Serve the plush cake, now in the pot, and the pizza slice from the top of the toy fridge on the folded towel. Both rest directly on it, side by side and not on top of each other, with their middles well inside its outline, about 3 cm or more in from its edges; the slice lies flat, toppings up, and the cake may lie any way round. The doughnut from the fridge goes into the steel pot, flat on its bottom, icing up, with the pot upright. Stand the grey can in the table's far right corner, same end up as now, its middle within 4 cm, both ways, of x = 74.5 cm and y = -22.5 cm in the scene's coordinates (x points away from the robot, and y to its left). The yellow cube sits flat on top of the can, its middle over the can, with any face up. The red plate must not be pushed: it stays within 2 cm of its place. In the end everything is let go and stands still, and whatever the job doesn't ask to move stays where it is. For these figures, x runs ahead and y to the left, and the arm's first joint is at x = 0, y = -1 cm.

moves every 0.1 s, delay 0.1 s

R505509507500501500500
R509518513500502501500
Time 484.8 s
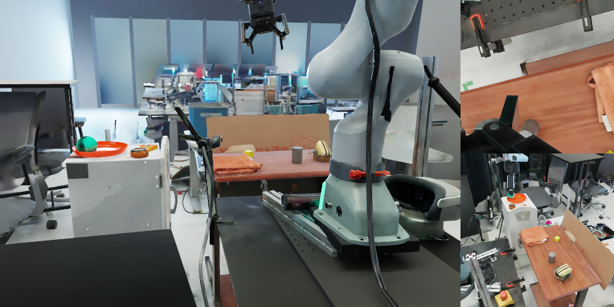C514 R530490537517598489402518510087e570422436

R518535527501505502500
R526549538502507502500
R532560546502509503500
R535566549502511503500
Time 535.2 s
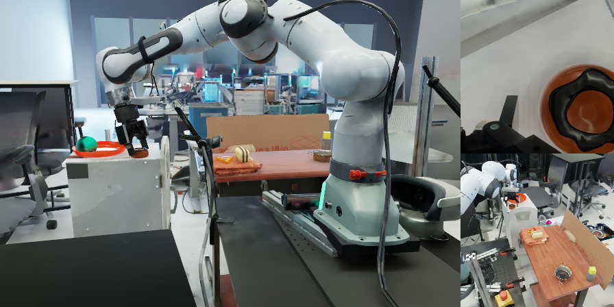C514 R425571533528596492477499403087e514476495

R497500500
hold
R499500500501500501460
R499500500501500501460
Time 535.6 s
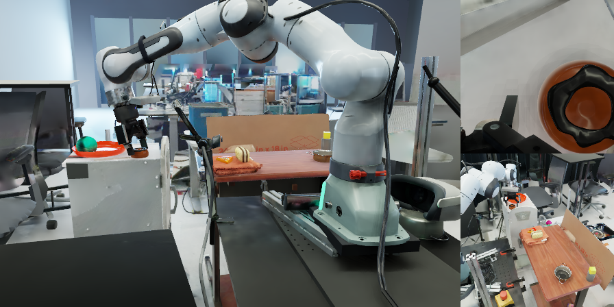C514 R424571532528596492476499403086e514475495

R500500500501500500460
R501500501500500500460
R501500501500500500460
R501500501500500500460
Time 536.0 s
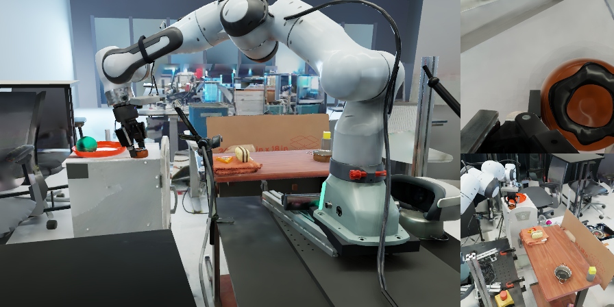C514 R424571532527596493476500403059e514475495

R501500500500500500460
R500500500500500500460
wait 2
R496488501
R493475501500501500490
R496458506500504500490
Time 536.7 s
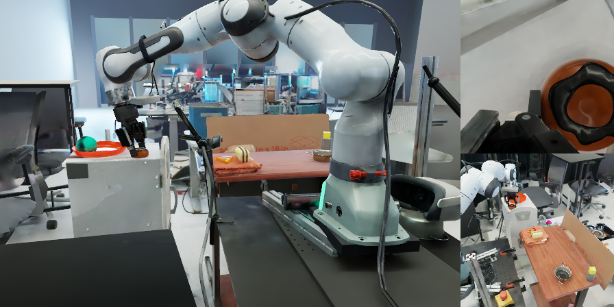C514 R424570533527596493476500403059e515474495

R501444510500506499490
R521447516499509499490
R539455520498511499490
R562472524497514499490
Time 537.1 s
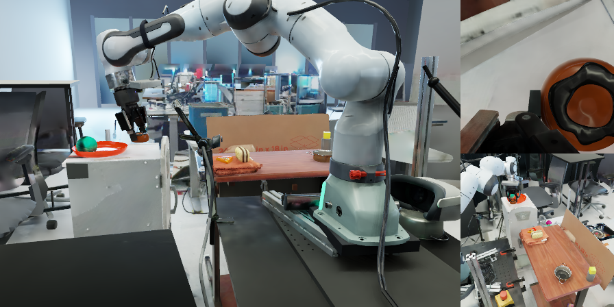C514 R425556537526596495471503404059e517469495

R580486525496516499490
R588497524497518500490
R591503521498519500490
R591506518498520500490
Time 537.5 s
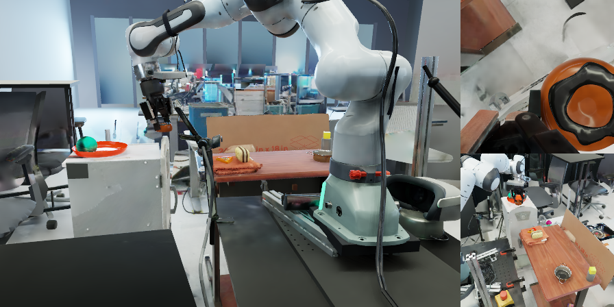C514 R446552548525596489456501410059e531457499

R590507516499520500490
R588506517499521500490
R587506519500522500490
R586505521500523501490
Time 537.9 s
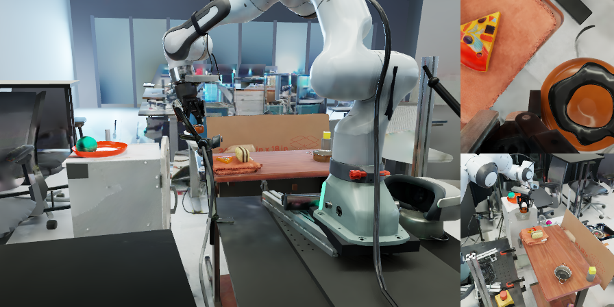C514 R473555556523596483439500421059e546446499

R584505522500523501490
R582505523500524501490
R580505524500524502490
R579505525500524502490
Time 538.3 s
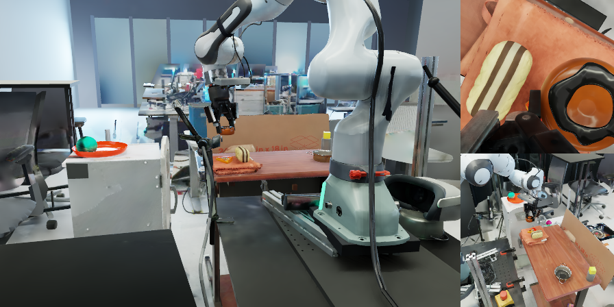C514 R500558565519596478422501437059e557440497

R578505526500524502490
R577505527500524502490
R575505528501524502490
R574505529501524502490
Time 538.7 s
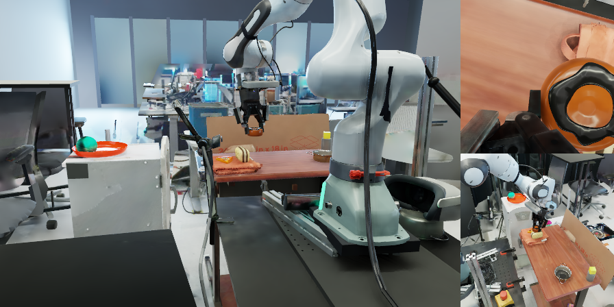C514 R526560573514596474410502457059e566437497

R573506530500523502490
R573506531500522502490
R573507533500522503490
R572509536500521503490
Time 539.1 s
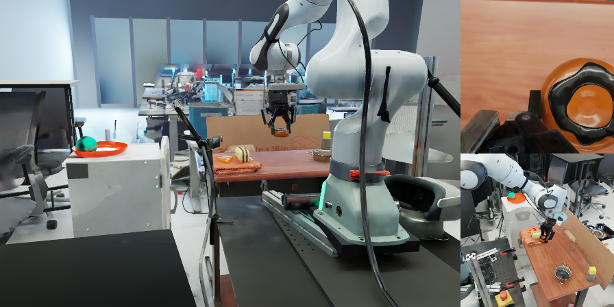C514 R552562580508596473402502479059e573438498

R572511540500520503490
R571516543500518503490
R571519544500517503490
R566528543500515503490
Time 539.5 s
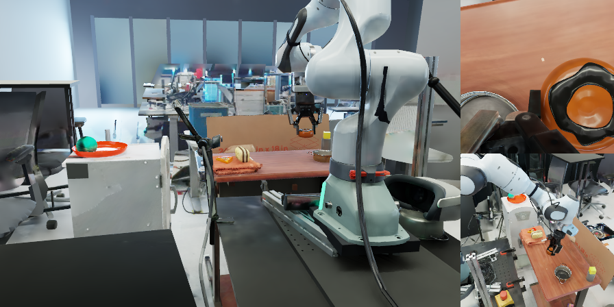C514 R577564587503596473400503500059e581441501

R562535541499513503490
R542539534499509504490
R524540528499506504490
R508529523500503503490
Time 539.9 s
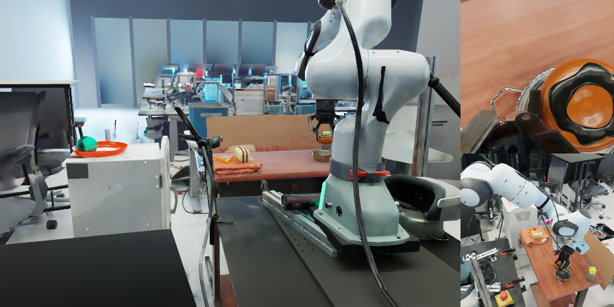C514 R598575594498596472401502515059e588449508

R499517520
R497507517
R497501515
R497500514
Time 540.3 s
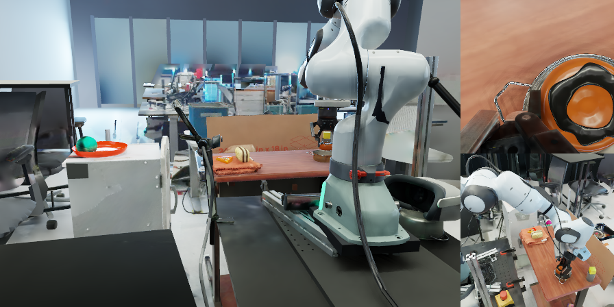C514 R598579596497596472401502516059e589453512

R498501512
R500502508
R501502504
hold
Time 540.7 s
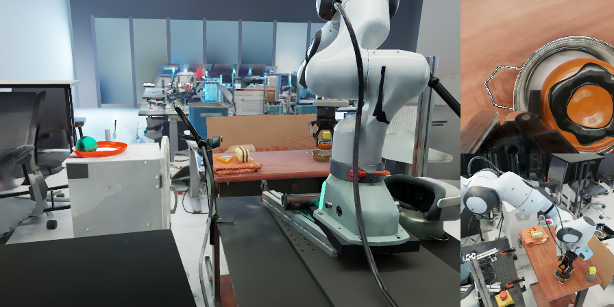C514 R597579599496596474401500516059e589455513

R501499499
R501498498
R500497498
R500498498
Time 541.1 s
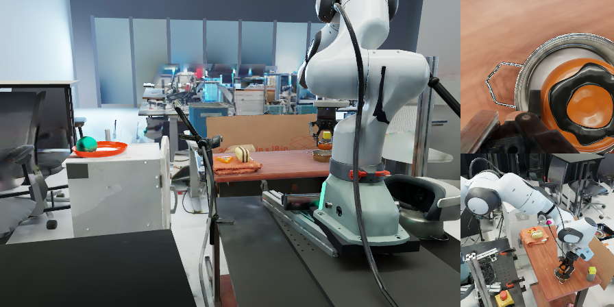C514 R598579600496596473401500516059e589456514

R499498498
R499498498
R499498498
R500498498
R500498498
R500498498
R500498498
R500499498
R500499498
R500500498
R499500498
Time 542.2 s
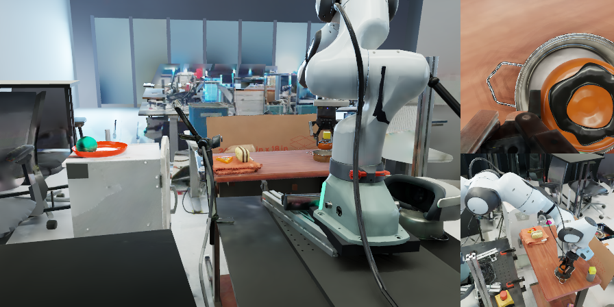C514 R598579600496596473401500516059e589455513

R500500498
R500500498
hold
hold
hold
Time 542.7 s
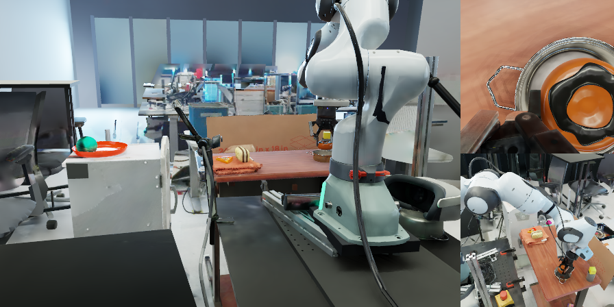C514 R598579599496596472401500516059e589455513

R500508500
R500516500
R500519501
R501521503
R501522505
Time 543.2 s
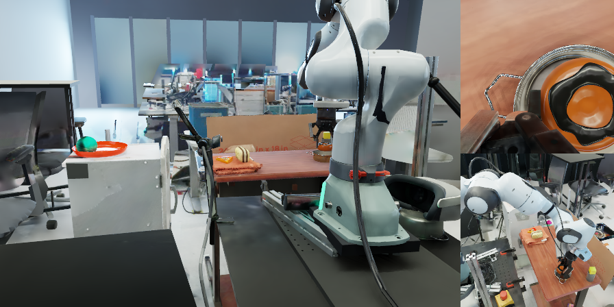C514 R597581597496596471401500516059e589455513

R502522506
R502518507
R502513507
R502510508
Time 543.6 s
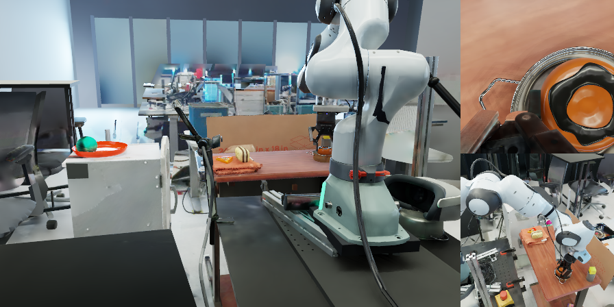C514 R597584597495596471401500516059e589457514

R502508508
R502507508
R502507508
R502507507501500500514
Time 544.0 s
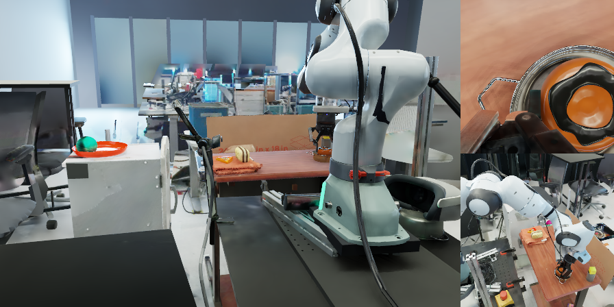C514 R597585597495596472401500516059e589457514

R502505506500500500509
R502503505500500500509
R502501504
R501500502
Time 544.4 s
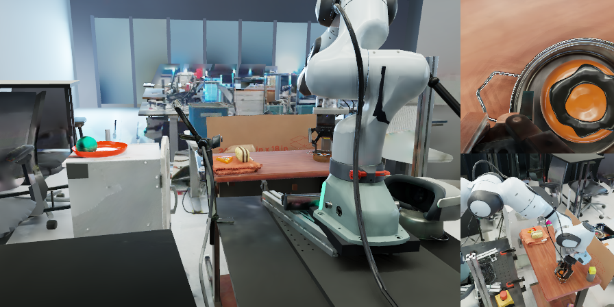C514 R598586599495596473401500516068e589458515

hold
hold
hold
hold
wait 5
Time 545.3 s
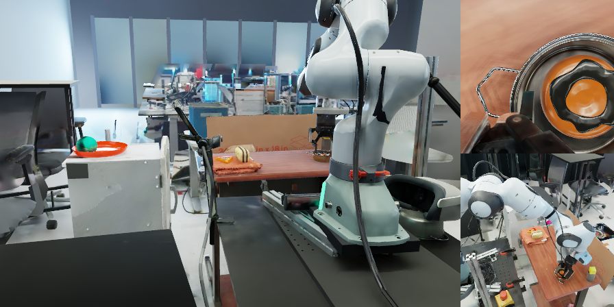C514 R598586599495596473401500516068e589459515

hold
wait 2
R500487500
R500475500
R500456504
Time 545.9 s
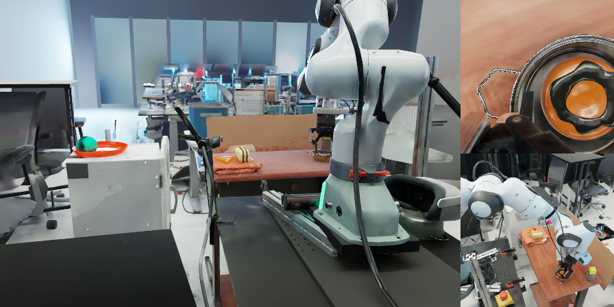C514 R598586599495596472401500516068e589458515

R500440506
R500435507
R499437507
R498457503
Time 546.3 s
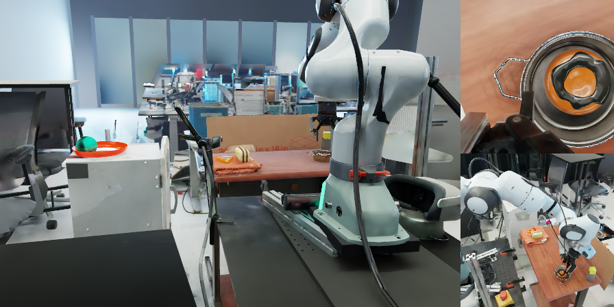C514 R599572601496596471401501516068e589455513

R497476501
R496490499
R495496498
R495497499
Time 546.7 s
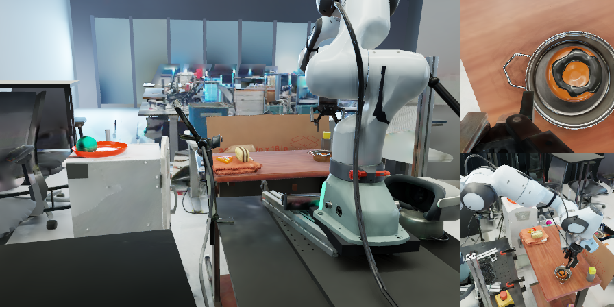C514 R599565602497596472401501516068e588452511

R495497499
R496497499
R497497499
R498497498
R499497498
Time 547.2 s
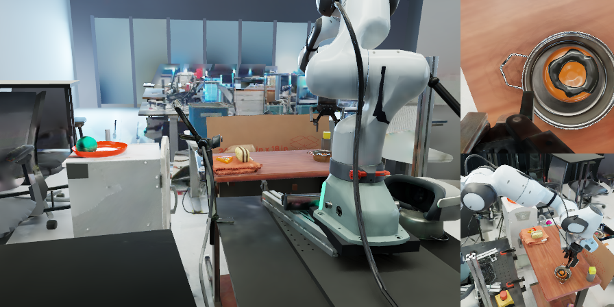C514 R598565602496596472401501515068e588452511

R499497498
R499498498
R499499498
R499500498
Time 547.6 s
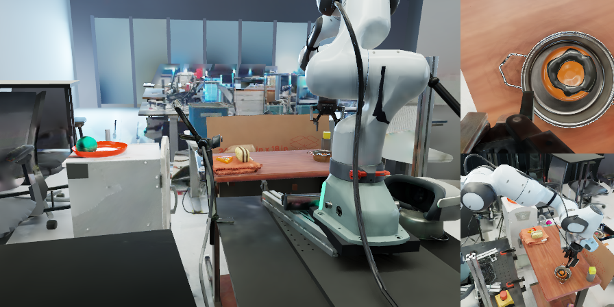C514 R598564602495596472401500516068e588451510

hold
hold
hold
hold
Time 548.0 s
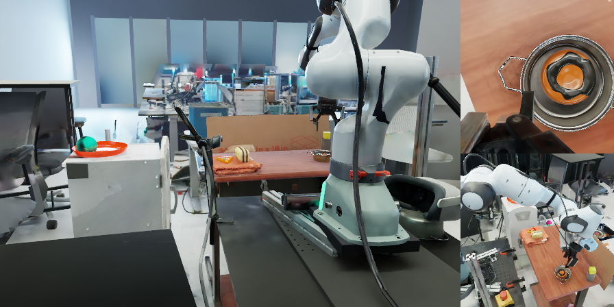C514 R598564601495596472401500516068e588451510

hold
hold
hold
hold
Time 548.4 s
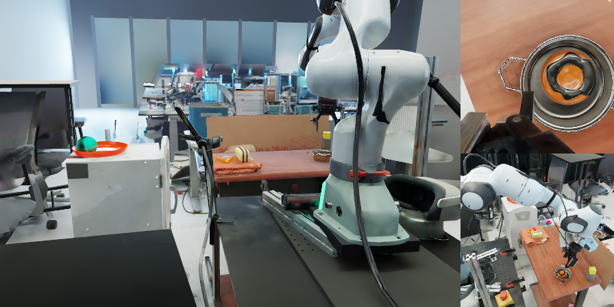C514 R598564601495596472401500516068e588451510

hold
hold
hold
hold
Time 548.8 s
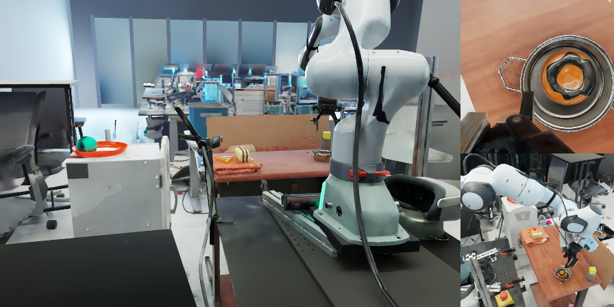C514 R598564601495596472401500516068e588451510

hold
hold
hold
hold
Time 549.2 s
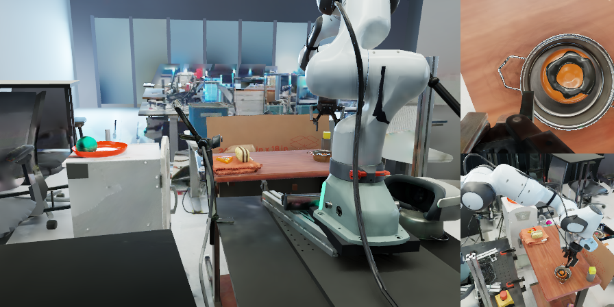C514 R598564601495596472401500516068e588451510

done
